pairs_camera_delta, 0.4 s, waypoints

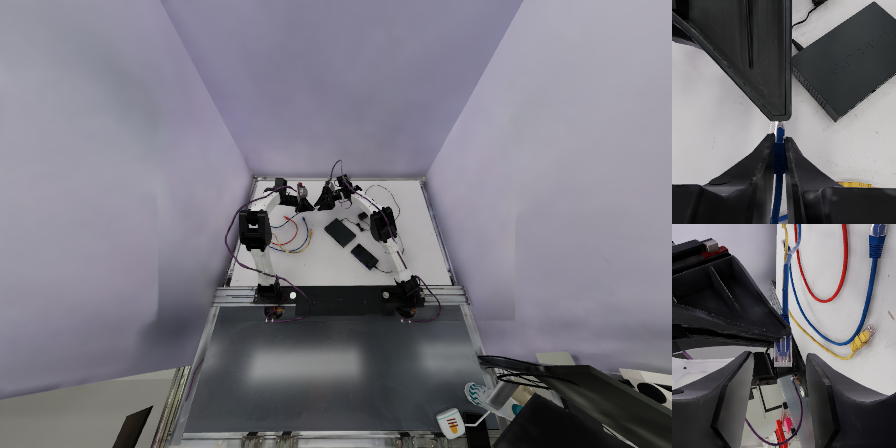R -99 -95 1017, -94 26 22, 32 45 83, 36. L -130 -87 1011, 93 10 34, 10 85 -52, 8. Camera 954, -1 -52 -86

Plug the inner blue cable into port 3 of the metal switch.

R: position x=+0 y=+2 z=+3 rotation rx=-0.4 ry=+0.4 rz=-0.1 grip=-4 | L: position x=+0 y=+0 z=+0 rotation rx=+0.0 ry=-0.2 rz=+0.0 grip=-8
